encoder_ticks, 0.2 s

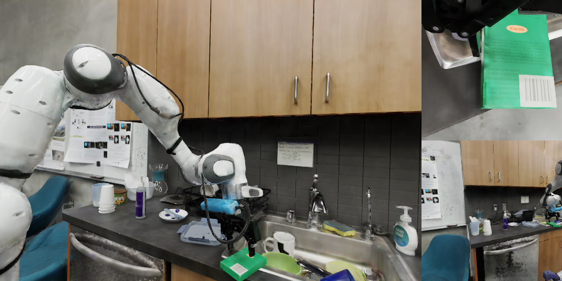R joints -10 19 -27 -120 -3 138 -6, 454 -373 46, -10 -16 -98, -45 -87 19, 88. Camera -170 -539 400, 91 41 -1, 41 -91 2
1933,2266,1744,684,2011,3621,1978,88

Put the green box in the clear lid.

1926,2272,1750,688,2032,3631,1974,88
